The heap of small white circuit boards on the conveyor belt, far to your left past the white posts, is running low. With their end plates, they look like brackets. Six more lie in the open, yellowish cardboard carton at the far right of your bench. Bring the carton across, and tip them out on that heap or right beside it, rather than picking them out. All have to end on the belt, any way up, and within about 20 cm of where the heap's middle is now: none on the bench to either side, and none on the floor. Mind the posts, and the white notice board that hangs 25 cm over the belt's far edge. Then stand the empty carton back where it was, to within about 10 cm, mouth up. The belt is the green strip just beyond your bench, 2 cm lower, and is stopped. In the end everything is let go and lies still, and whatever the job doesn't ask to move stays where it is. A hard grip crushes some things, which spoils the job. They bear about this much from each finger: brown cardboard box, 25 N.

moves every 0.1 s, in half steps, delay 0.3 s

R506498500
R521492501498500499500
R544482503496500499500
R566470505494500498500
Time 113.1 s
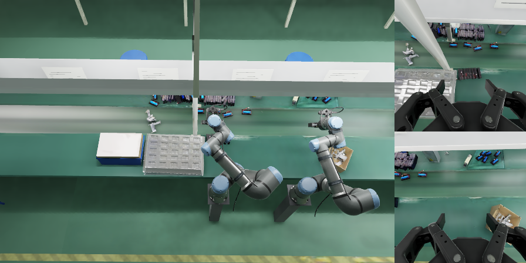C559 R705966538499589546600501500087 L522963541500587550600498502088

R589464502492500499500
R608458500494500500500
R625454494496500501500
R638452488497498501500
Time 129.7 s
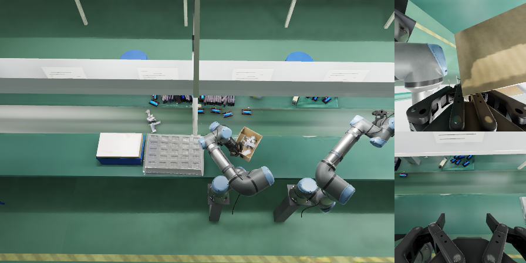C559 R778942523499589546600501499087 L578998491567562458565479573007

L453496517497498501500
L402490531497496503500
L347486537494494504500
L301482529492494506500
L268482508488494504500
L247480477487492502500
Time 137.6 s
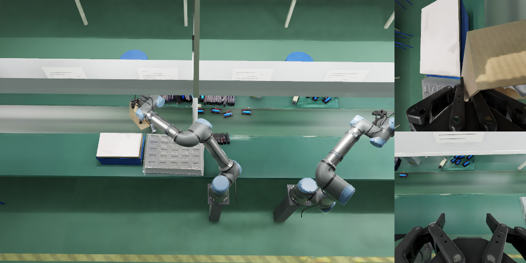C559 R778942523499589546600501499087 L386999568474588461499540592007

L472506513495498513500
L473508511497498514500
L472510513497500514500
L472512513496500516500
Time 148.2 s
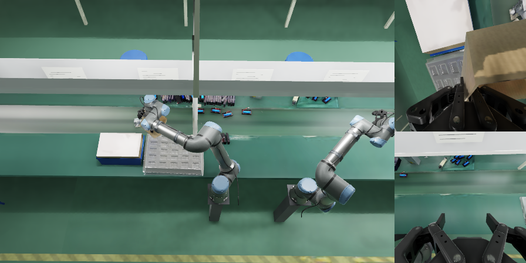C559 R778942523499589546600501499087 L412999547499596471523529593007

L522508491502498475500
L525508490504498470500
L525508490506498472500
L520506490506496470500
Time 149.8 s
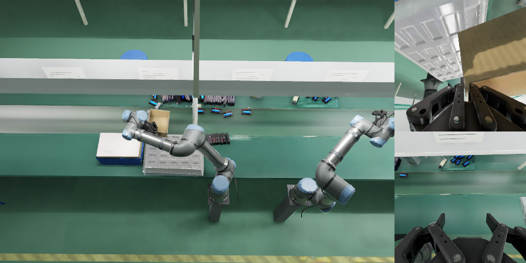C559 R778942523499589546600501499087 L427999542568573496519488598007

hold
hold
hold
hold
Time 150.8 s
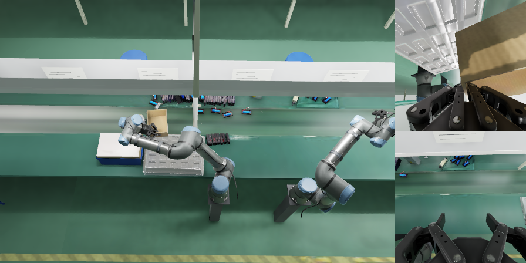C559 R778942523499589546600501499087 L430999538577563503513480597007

L646446325494538494500
L656454324494538492500
L655464334495536490500
L646476353496534488500
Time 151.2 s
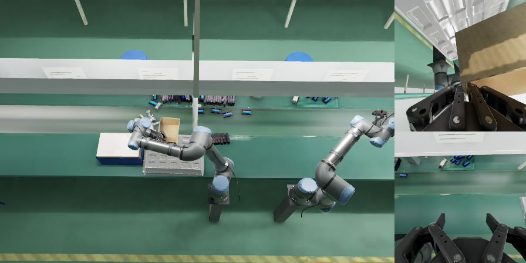C559 R778942523499589546600501499087 L450996511577562486531482593007

L627488378497530490500
L599496408497524490500
L563500444498514495500
L528500476499506497500
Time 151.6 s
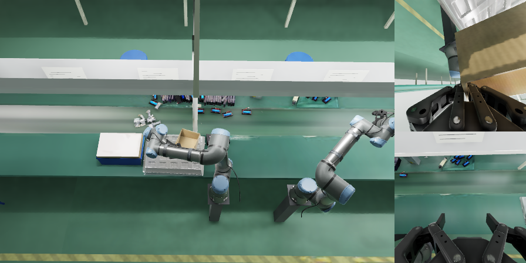C559 R778942523499589546600501499087 L477990482576556466551482584007

L506500494
hold
hold
hold
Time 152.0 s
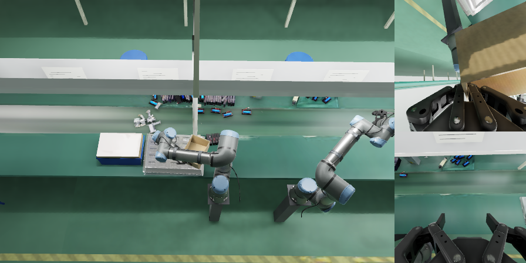C559 R778942523499589546600501499087 L488989473574553459557481580007

L510500508
L539504533501500503500
L583510566500498506500
L628518593501498509500
L667522602501496509500
L702526600503498510500
L730528582502496507500
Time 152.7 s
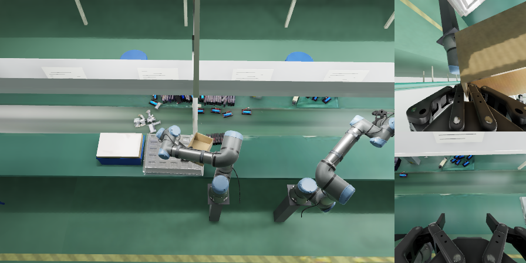C559 R778942523499589546600501499087 L497991480573555460557482580007

L745530556502498505500
L748530525
L739530496501498498500
L719526470
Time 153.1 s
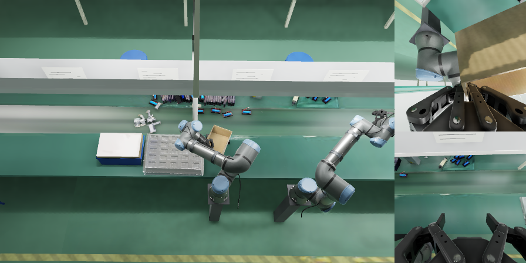C559 R778942523499589546600501499087 L534995497571559462557484581007

L689522453498498493500
L653518446498498495500
L611514451496498494500
L568510465
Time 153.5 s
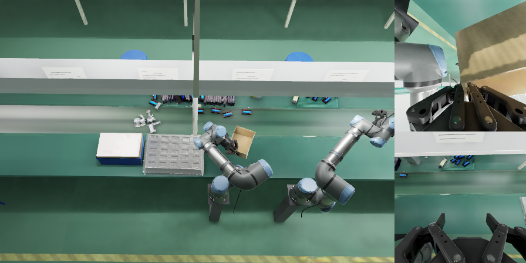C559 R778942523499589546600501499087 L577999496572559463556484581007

L529504483
L508502496
hold
hold
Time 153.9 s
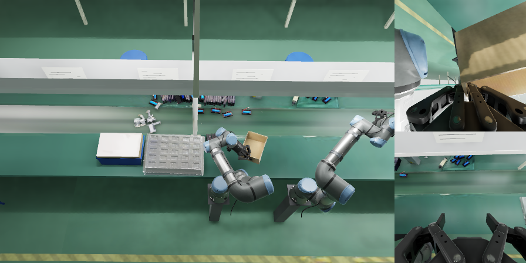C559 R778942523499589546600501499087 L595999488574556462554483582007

hold
L502500505
L509498522499502502500
L521496548500504506500
L539494575501506509500
L566494594500506511500
L598496605499506510500
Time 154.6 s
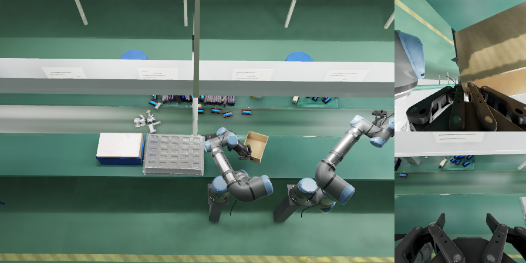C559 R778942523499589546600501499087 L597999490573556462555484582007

L637500604497506508500
L671504593497508503500
L702510570496510501500
L721516541494512498500
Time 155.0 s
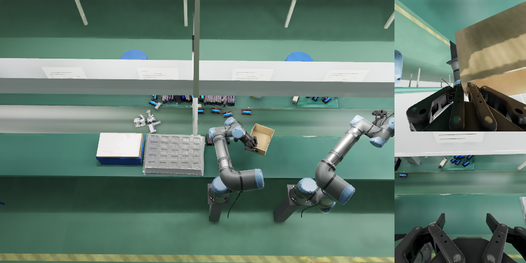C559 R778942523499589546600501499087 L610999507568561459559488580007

L728520509492512497500
L716522479491512495500
L688522461491512495500
L645520456493510495500
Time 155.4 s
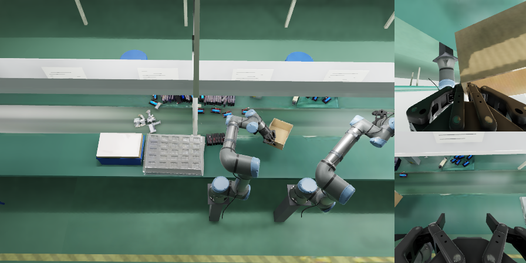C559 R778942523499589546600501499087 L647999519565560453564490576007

L590512468496506499500
L540504484
L510500497
hold
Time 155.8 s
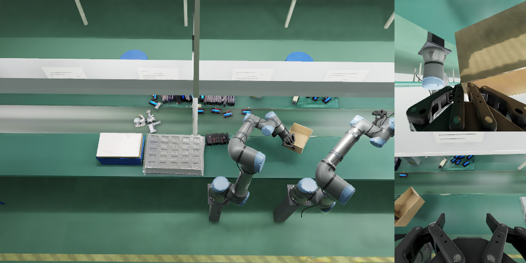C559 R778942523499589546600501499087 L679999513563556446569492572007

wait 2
L513502505
L548512515503502503500
L599530527506502506500
L652550531509502510500
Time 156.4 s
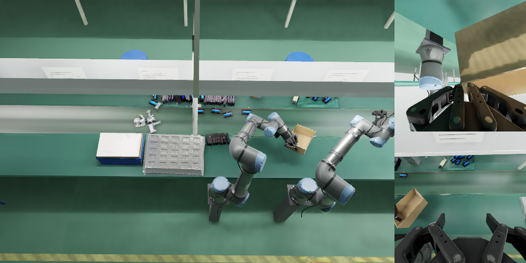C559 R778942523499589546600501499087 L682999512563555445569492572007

L696568521511500510500
L727584501512498508500
L743598474513496507500
L740606446510496501500
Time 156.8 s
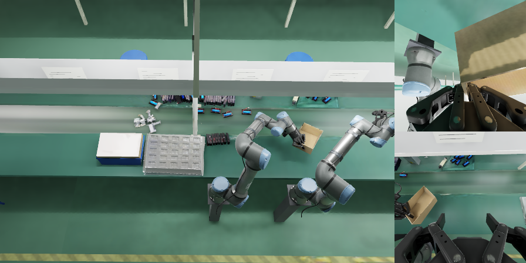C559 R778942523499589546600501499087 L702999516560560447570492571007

L722606420509494499500
L685598409505494498500
L640578416503494497500
L587550442
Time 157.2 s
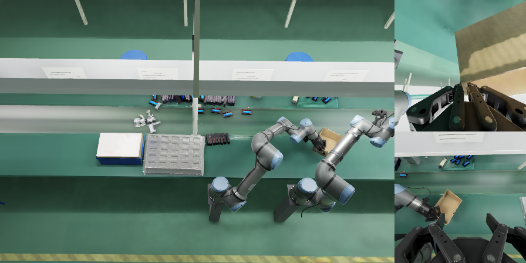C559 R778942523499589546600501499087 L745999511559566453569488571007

L536524470
L507506492
hold
hold
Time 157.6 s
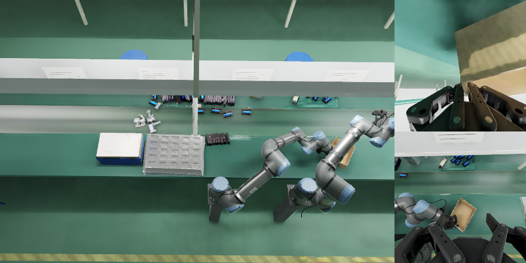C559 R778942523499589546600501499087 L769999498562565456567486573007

hold
L499512502501500503500
L499524502502500505500
L499534502506500506500
L501536498506500508500
L500536500506500508500
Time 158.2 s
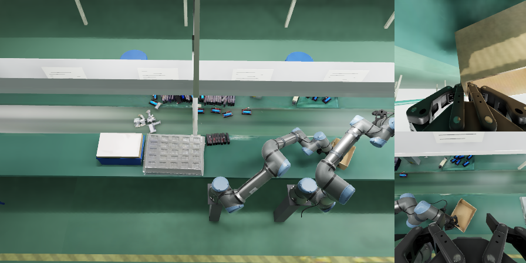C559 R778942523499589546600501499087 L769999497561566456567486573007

L500536500506500508500
L500534500506500506500
L501528498
L501522498
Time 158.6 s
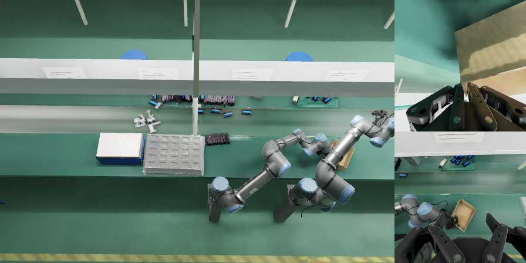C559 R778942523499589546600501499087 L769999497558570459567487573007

L500516500
L500514500
L498512499
L501510498
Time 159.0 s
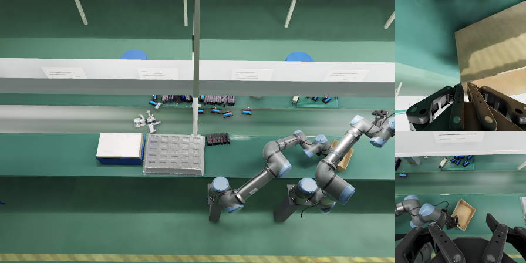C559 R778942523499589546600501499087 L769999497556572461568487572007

L501508498500500500525
L500504500500500500525
L500502500500500500524
L498502499500500500511
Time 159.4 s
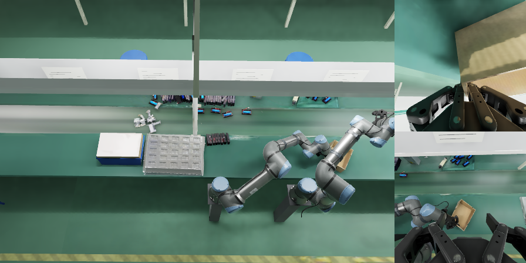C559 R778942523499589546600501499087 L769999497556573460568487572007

hold
hold
hold
hold
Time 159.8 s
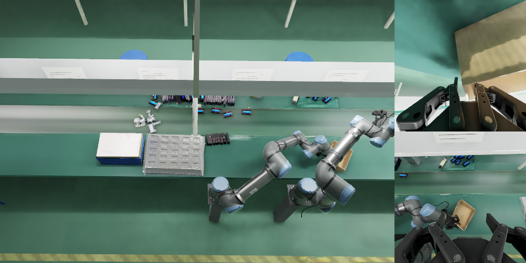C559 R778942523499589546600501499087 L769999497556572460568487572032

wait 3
L499488504
L495478507
L493470508
L493468508
L491470507
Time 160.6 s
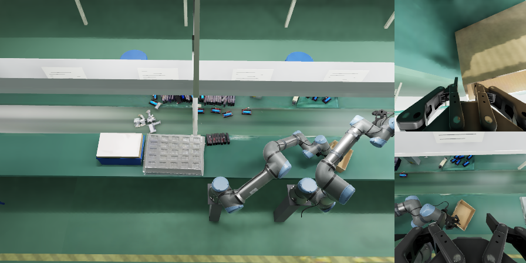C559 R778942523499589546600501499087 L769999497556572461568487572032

L490470509
L490470509
L493472508
L493472508499500502540
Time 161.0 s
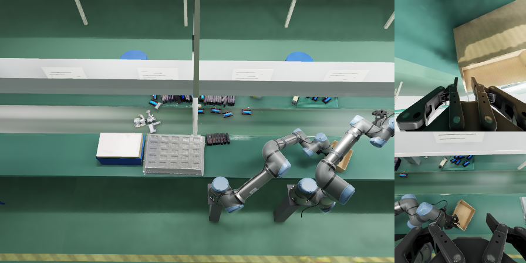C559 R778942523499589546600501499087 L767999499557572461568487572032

L493472508499500502540
L492468510500500500540
L492466510501500498540
L493468508500500500530
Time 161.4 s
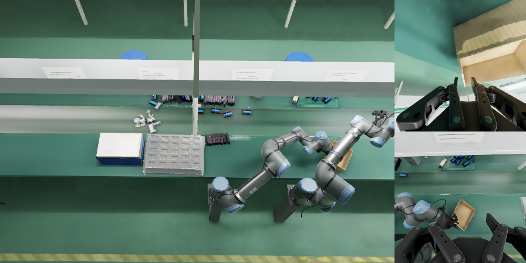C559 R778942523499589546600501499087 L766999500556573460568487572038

L493470508500500500518
L493470508500500500505
L492468510
L494484504
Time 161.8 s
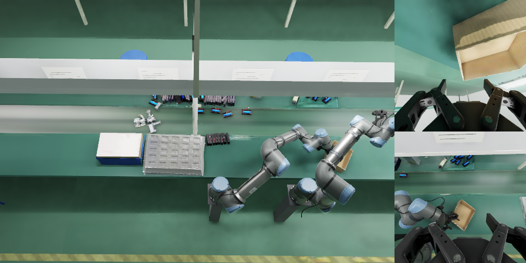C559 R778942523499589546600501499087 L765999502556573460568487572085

L497494503
hold
hold
L490496511
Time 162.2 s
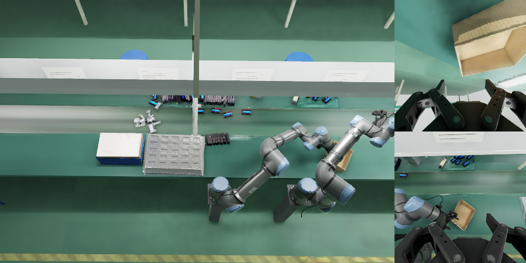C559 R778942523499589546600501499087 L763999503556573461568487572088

L460484545501498503500
L415468590505496504500
L362452629508494507500
L311440649509496510500
L265434652510496512500
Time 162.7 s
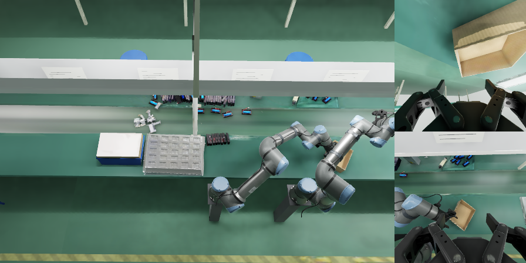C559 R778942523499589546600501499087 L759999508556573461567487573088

L226434638509496512500
L314460580506496506500
L299464558504498506500
L264466537502500507500
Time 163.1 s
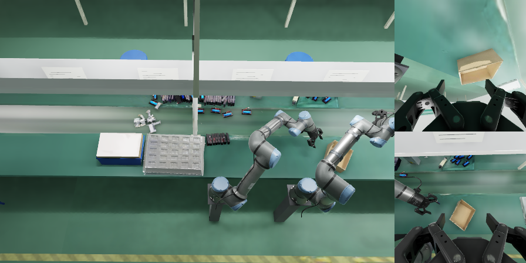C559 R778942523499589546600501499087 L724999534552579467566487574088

L289470531502498507500
L298476500500500506500
L282486473498500506500
L215486443496500505500
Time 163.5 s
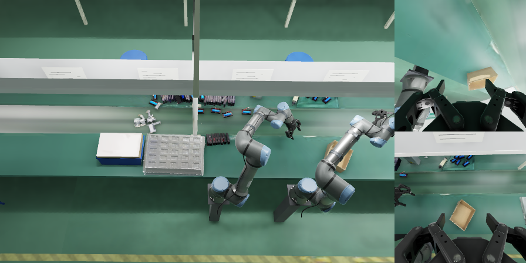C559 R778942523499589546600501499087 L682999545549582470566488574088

L255500412
L295512397496500501500
L338518395494502498500
L379520404492502497500
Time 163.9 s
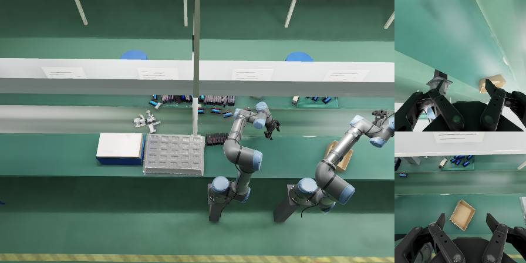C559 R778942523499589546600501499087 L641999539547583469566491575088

L419518422
L454514452497500497500
L482506479
L495502496
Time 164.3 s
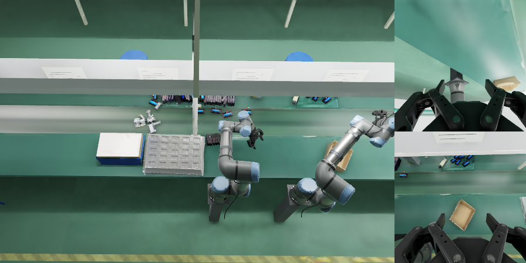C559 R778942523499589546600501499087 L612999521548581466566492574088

hold
hold
hold
L490502503
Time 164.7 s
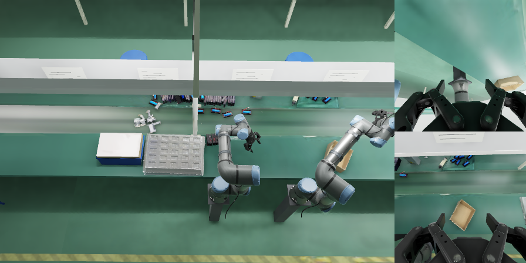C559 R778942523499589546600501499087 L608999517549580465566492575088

L468508512504500501500
L432514524509498503500
L395522532513498505500
L361528533515496505500
L336534524515498505500
L319536512516498508500
L309536493516498510500
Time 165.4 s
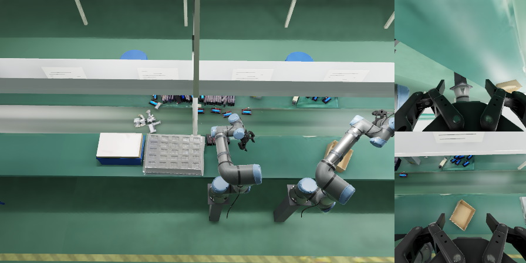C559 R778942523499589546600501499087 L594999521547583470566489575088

L308538474513498511500
L313538452509498510500
L326536434507500509500
L344532419506500506500
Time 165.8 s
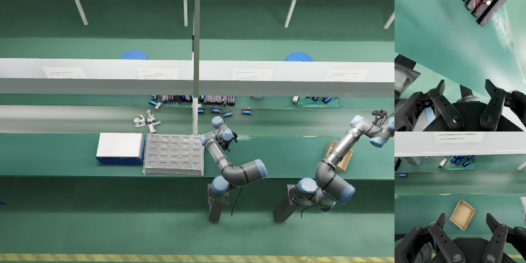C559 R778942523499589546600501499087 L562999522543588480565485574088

L365528409504502506500
L391526408
L415522412
L438518423
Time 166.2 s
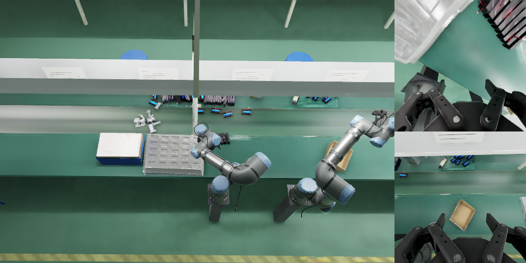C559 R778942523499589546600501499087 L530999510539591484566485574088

L458512440
L476508462
L489504483
L498502495
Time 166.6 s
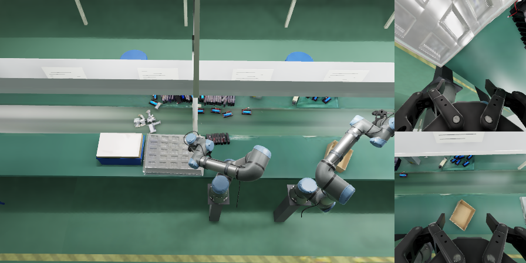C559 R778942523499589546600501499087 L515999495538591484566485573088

hold
hold
hold
L491498507501500503500
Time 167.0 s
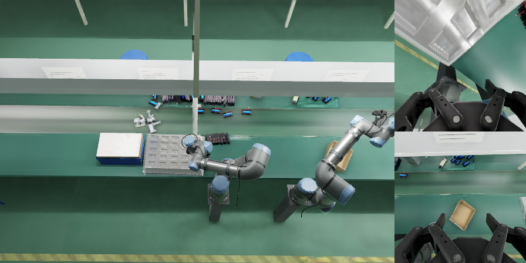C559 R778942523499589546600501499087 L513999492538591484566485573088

L465494528504502506500
L426486558513506511500
L384480592520510516500
L352476623527514520500
L326478654532516524500
L310480681537520528500
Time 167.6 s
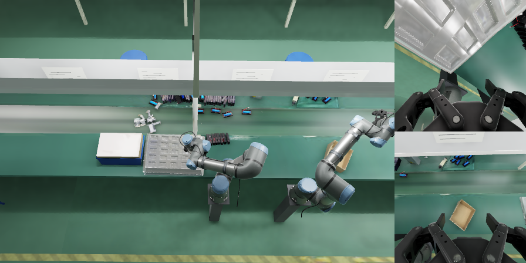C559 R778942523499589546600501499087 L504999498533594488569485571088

L299486704538524531500
L300492721540526531500
L308504733542528532500
L326512737542528530500
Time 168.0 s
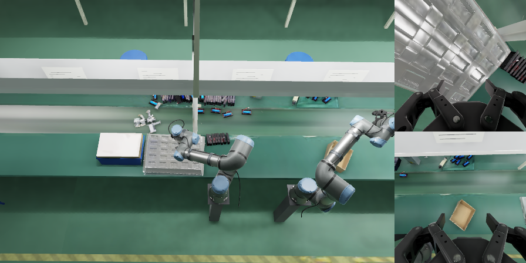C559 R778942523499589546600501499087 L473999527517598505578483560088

L347522732540530529500
L371528719539528529500
L397534699535528527500
L423534674532524524500
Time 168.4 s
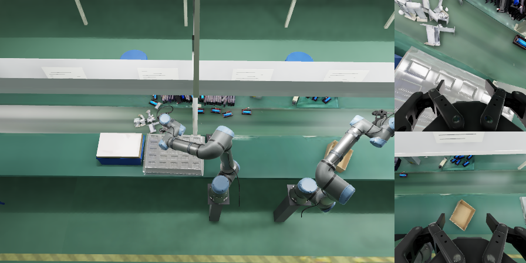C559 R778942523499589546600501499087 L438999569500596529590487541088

L445532642525522520500
L465528604520516516500
L481518565512510508500
L494510530505504504500
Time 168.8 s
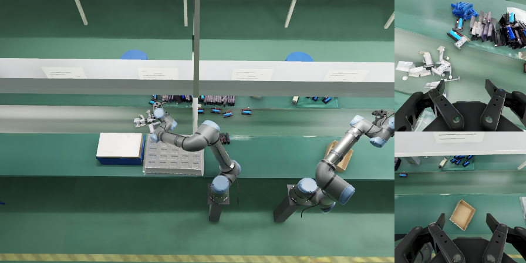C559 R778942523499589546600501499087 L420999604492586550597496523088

L499502508
hold
hold
hold
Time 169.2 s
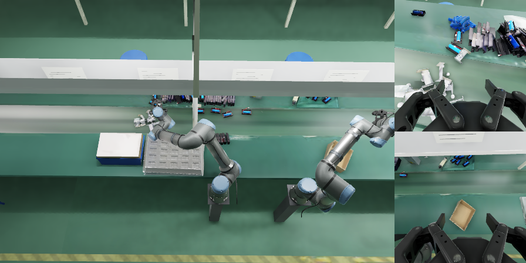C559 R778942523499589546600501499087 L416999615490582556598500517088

L503512503502492501484
L505524504502482501484
L507534505502476501485
L506532502502478501500
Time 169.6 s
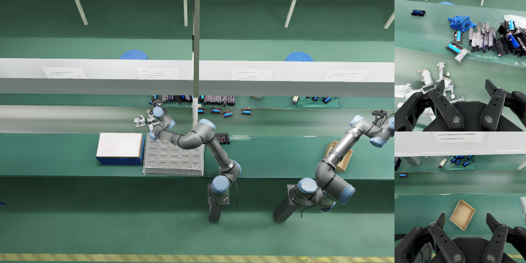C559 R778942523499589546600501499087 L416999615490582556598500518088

L506532502503480499484
L506532502503478499484
L505534504502476501484
L505532504502478501500
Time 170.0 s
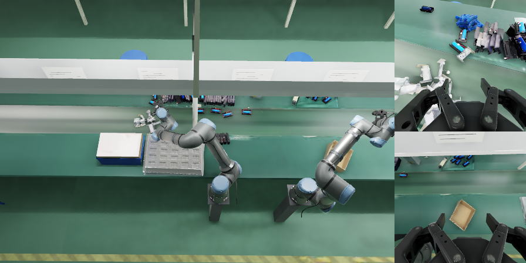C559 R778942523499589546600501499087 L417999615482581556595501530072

L505532504502480501483
L506532502503478499483
L508534503502476501484
L506532502502478501500
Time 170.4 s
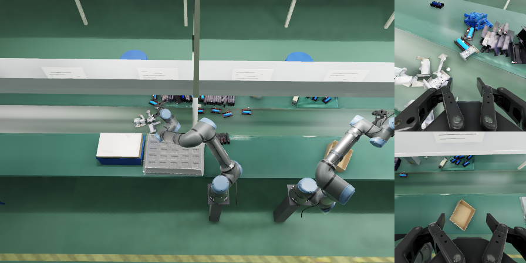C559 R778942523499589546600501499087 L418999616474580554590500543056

L505530510502482501490
L502526518502482501489
L502526524502482501490
L501524526502480501500
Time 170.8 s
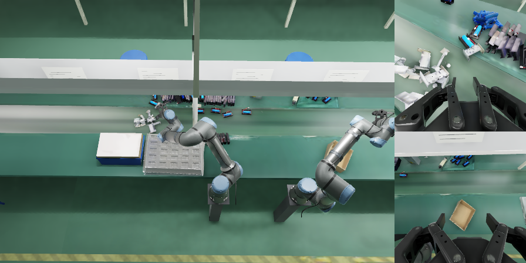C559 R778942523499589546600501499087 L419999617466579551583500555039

L501522522502484501500
L500518523500484500494
L498516525500486500494
L498516529500486500494
